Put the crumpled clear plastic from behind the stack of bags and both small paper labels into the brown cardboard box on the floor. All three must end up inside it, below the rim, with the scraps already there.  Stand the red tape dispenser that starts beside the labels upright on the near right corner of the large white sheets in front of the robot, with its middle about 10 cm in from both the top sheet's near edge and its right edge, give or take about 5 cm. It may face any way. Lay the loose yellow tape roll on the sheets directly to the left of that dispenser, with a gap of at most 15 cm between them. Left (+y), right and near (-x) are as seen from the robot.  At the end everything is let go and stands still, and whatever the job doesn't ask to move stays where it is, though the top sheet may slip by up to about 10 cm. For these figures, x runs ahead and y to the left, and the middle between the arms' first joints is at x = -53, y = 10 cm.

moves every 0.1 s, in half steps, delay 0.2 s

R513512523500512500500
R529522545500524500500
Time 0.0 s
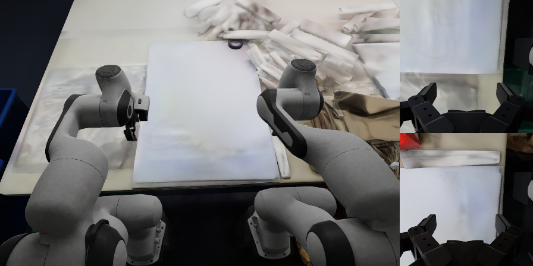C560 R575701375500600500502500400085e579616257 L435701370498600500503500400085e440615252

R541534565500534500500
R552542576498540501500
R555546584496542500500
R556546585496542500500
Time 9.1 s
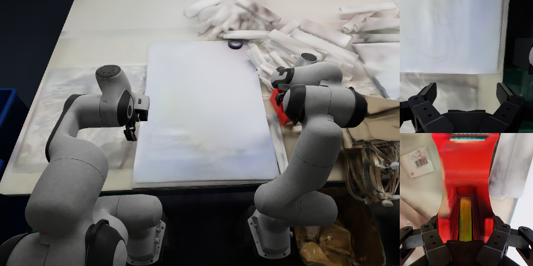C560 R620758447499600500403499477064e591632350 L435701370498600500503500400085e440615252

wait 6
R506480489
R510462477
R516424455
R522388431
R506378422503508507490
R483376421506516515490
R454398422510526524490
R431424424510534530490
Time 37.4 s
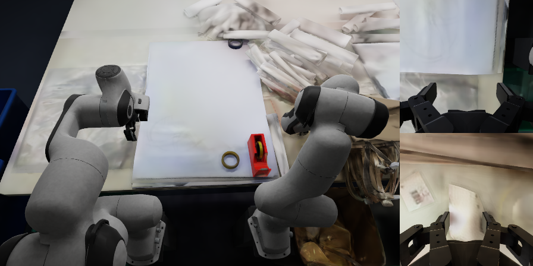C560 R638770410526597503511500401046e594624339 L435701370498600500503500400085e440615252

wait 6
R493480499
R488460498
R477422492
R468386485
R463374450496510510490
R459376419493518520490
R464400394491522527490
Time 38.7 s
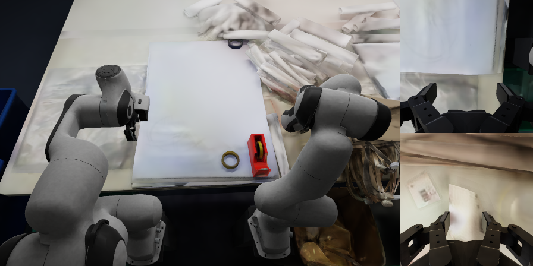C560 R637761411526596503511501401046e592620333 L435701370498600500503500400085e440615252

R470424381492522529490
R475446383492522529490
R477458384492522529490
R479464388492522529490
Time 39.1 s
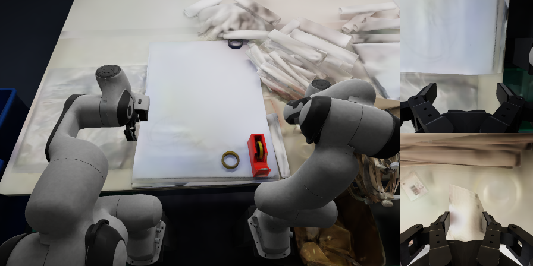C560 R634750398514599498499498400046e589613319 L435701370498600500503500400085e440615252

R481464393494520528490
R486468394495522530490
R487470391495522530490
R486472396495522530490
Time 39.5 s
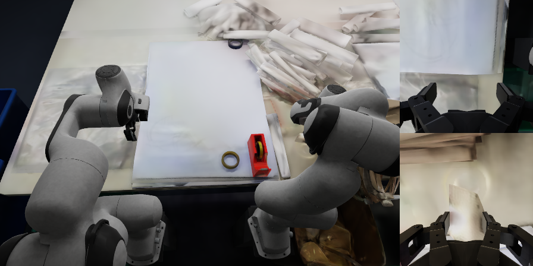C560 R633747383501600493488493401046e588610309 L435701370498600500503500400085e440615252

R491476396494520524490
R494480399497518519490
R494484403497516514490
R496488403497514510490
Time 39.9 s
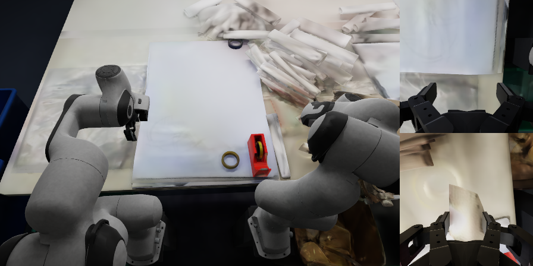C560 R634746368490599489478487403046e587609302 L435701370498600500503500400085e440615252

R499492401496512506490
R505494403495510504490
R510500401494510502490
R515504402496512500490
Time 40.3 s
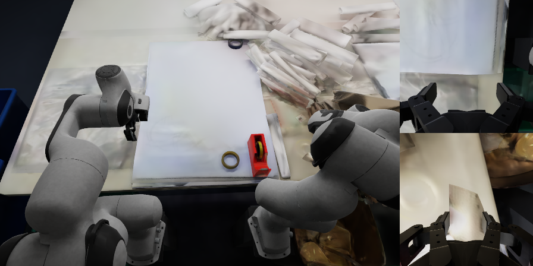C560 R636748355486598487472484405046e587608296 L435701370498600500503500400085e440615252

R517506407496512500490
R520512410497512499490
R524518415497512499490
R526520419497510497490
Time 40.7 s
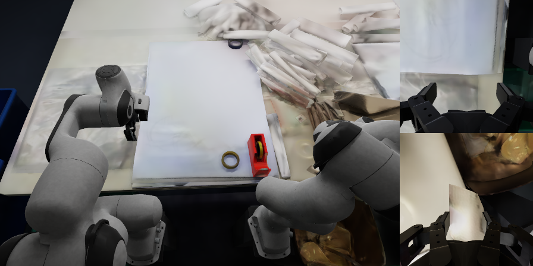C560 R639751341485598484466480408046e586608292 L435701370498600500503500400085e440615252

R528528420497512497490
R533536420495512498490
R532540423495512498490
R534550422493512499490
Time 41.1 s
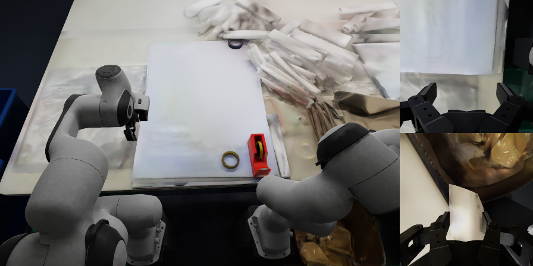C560 R643755329485597484460479411046e588608292 L435701370498600500503500400085e440615252

R532558425493512499490
R531560427491510499490
R530566430491510499490
R530572430491510499490
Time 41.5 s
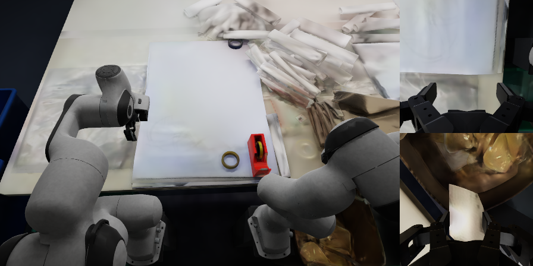C560 R647762319485597482454477414046e593609296 L435701370498600500503500400085e440615252

R530572434491510499490
R531576436494508500490
R530582441494504502490
R532582446
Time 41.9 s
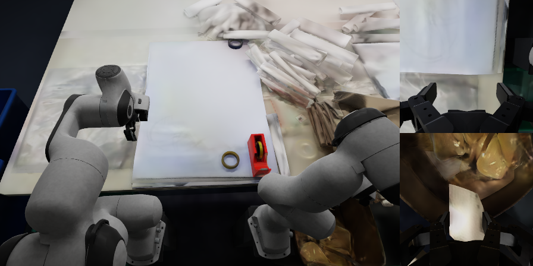C560 R649772310485597480449475418046e603613305 L435701370498600500503500400085e440615252

R530588451
R528594457
R525594460
R522600463
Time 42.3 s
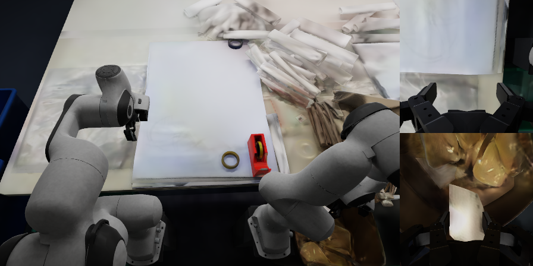C560 R652782301485597479449474418046e615620313 L435701370498600500503500400085e440615252

R521604466
R520602470
R517606474
R517606478
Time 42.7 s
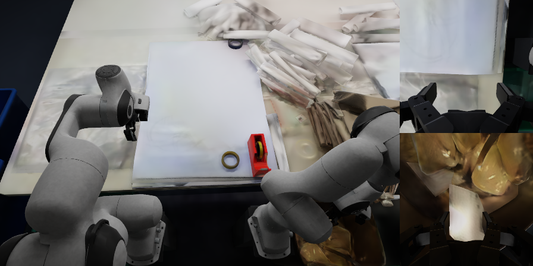C560 R654795295485596478449473418046e628630317 L435701370498600500503500400085e440615252

R516602481
R515582490
R513572495
R513562499
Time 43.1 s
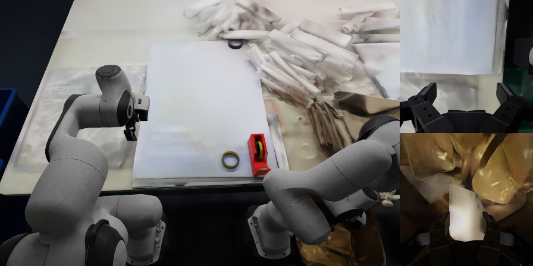C560 R654807291484596477449472418046e639641318 L435701370498600500503500400085e440615252

R512556502
R512550502
R510546503
R510540503
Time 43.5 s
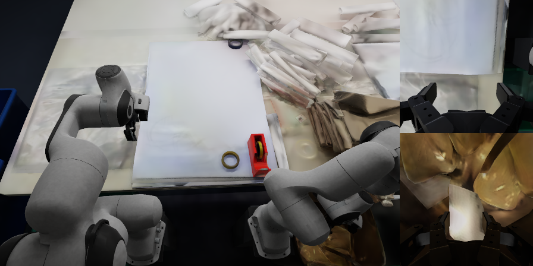C560 R655814289484596476450472418046e644649318 L435701370498600500503500400085e440615252

R509536505
R509534505
R509532505
R507530506
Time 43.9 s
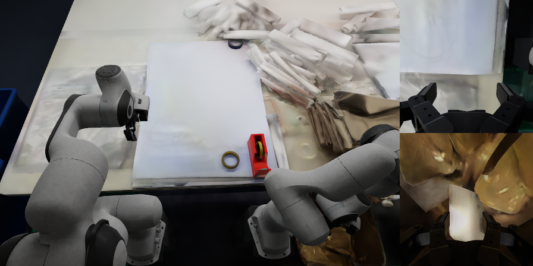C560 R655818288484596476450471418046e646653318 L435701370498600500503500400085e440615252

R507524508
R508520510
R506516510
R506512510504504500490
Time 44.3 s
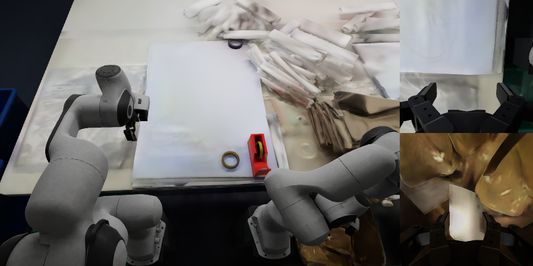C560 R655820288484596476450471418046e648655318 L435701370498600500503500400085e440615252

R506512510504504500490
R506510510504504500490
R506510509
R504508505
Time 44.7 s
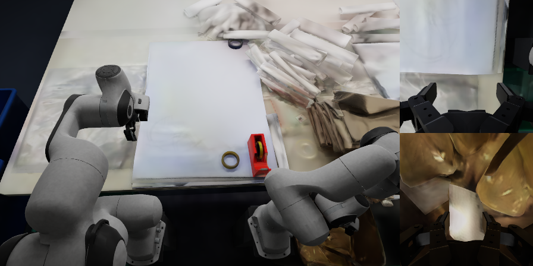C560 R655821289484596477449472419046e648656318 L435701370498600500503500400085e440615252

R501504502
hold
hold
hold
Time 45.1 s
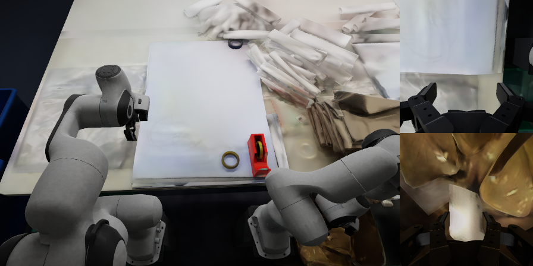C560 R656822289484596479448473419046e649657317 L435701370498600500503500400085e440615252

hold
R500488500500500500520
R500478500500500500520
R500458500499502498520
R501436502497504499514
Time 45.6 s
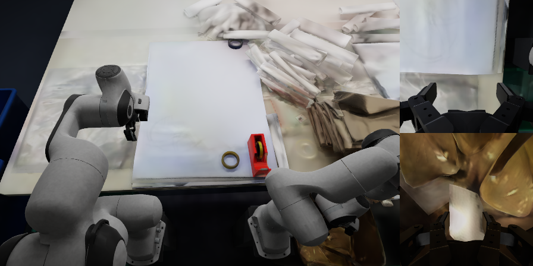C560 R656822289484596479449473419052e649656316 L435701370498600500503500400085e440615252

R501396502497506497505
R497362503495506498500
R492330507493508499500
R486360512496508500500
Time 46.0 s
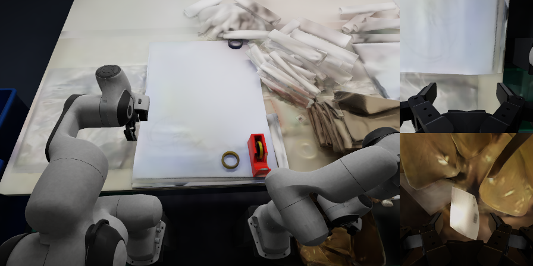C560 R658815289485596478447473420066e644650317 L435701370498600500503500400085e440615252

R480350519497510499500
R472346526497512499500
R469332530495514498500
R464324549497516497500
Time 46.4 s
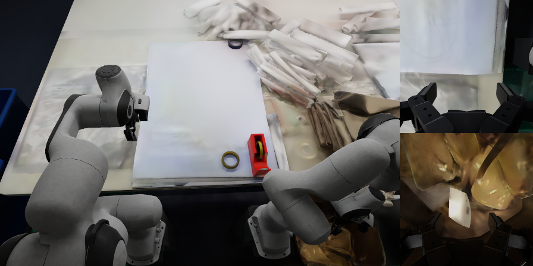C560 R660796289486596475445471422066e630633318 L435701370498600500503500400085e440615252

R460368550501512497500
R452372562504512499500
R442378571509498501500
R440368582512486502500
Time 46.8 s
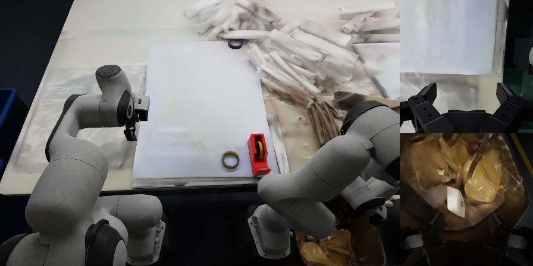C560 R660776294487595472441469425066e611618312 L435701370498600500503500400085e440615252

R435372606520474503500
R431380618527470502500
R431400614526470500500
R432418605522472500500
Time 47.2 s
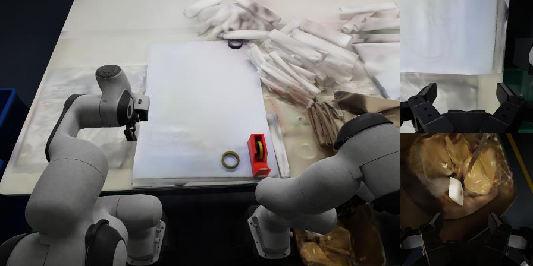C560 R656759305488595472451470418066e595610292 L435701370498600500503500400085e440615252

R438436592515474500500
R442448586513474499500
R445454584511474500500
R448458581510476503500
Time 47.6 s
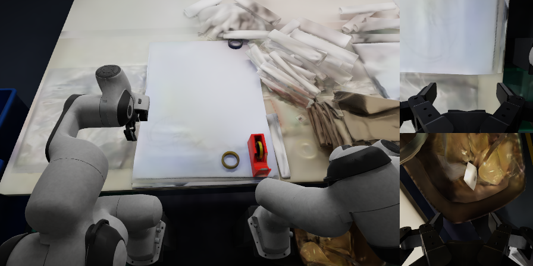C560 R650748320492598480463478410066e586610275 L435701370498600500503500400085e440615252

R450462585510476503500
R452464586510474504500
R457464586510474504500
R462466588510474504500
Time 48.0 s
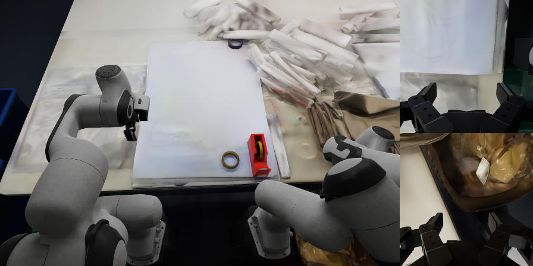C560 R645743332494599484475483405066e585611271 L435701370498600500503500400085e440615252

R466470589508472503500
R468474586508472503500
R471480589507472501500
R475486589506474500500
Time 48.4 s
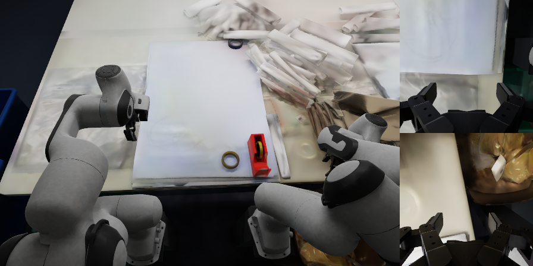C560 R640739346495599489489488401066e587611272 L435701370498600500503500400085e440615252

R480492590506474500500
R486500594507474491500
R489506597506476483500
R489510597506478478500
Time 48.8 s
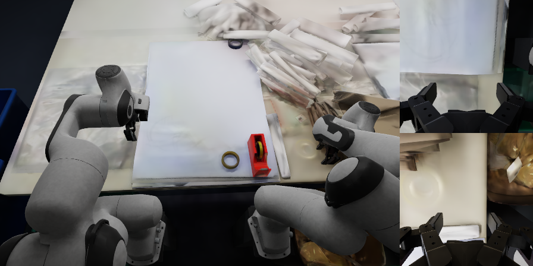C560 R637736359497600493502493400066e589610276 L435701370498600500503500400085e440615252

R491516596507478475500
R494518597507480474500
R498520593506482472500
R501524594508482471500
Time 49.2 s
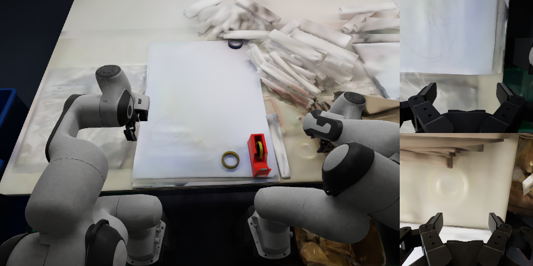C560 R635736374507600499514498401066e589609286 L435701370498600500503500400085e440615252

R503526598508482471500
R502528596508482471500
R504532597509482473500
R505536599509482473500
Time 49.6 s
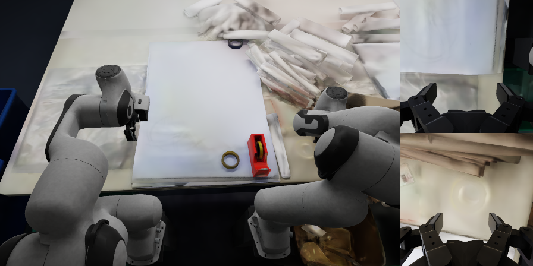C560 R635738388520598506525501403066e588609297 L435701370498600500503500400085e440615252

R504538597507484475500
R505542599507484475500
R506544601509484475500
R507544598509484475500
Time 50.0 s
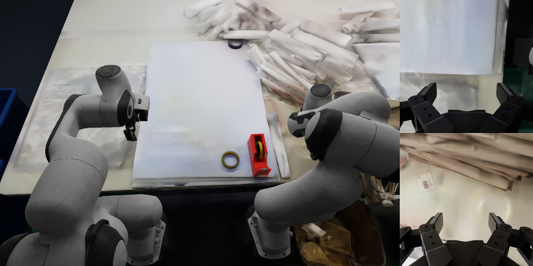C560 R636742401531594512535501406066e587611311 L435701370498600500503500400085e440615252

R509548598509482475500
R511550599511482474500
R514550595512482476500
R522562588510486481500
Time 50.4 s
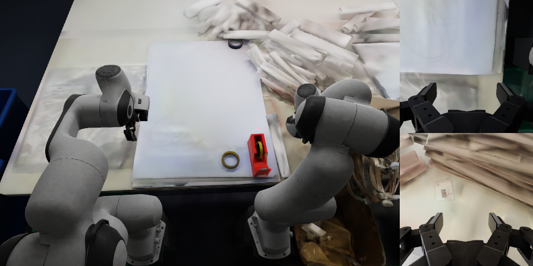C560 R636748414540589520544500410066e586615325 L435701370498600500503500400085e440615252

R529570579507490486500
R534572568506494489500
R529556551505496491500
R526550539504498494500
